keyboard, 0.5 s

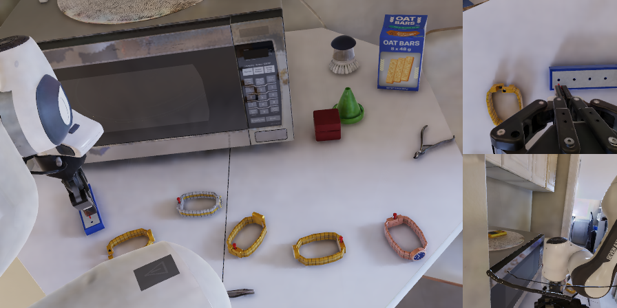R -364 638 614, 1 100 0, -39 1 92, 5. Camera 691, -10 66 74, 99 15 0

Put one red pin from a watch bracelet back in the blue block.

> f1 x5
